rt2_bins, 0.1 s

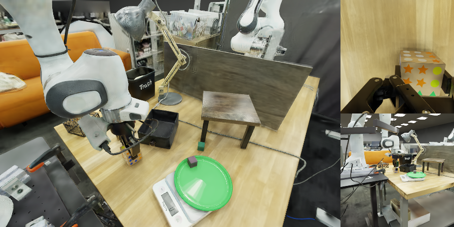R 365 -46 47, 0 0 -100, 14 99 0, 56. Camera 197 -388 476, 61 52 -60, 65 -76 -1

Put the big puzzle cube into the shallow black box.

0 139 129 143 128 128 129 209
